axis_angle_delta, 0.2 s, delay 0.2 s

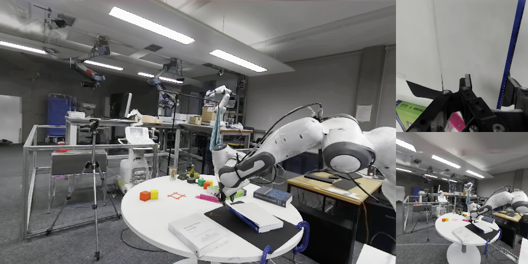R 681 120 137, 9 -42 -90, 27 88 -39, 45. Camera 64 945 563, 74 -67 -7, -67 -74 8

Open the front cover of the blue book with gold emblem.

position: 1.0 1.3 -6.2; rotation: -0.81 0.55 -0.20 5.8; gripper: 5.6
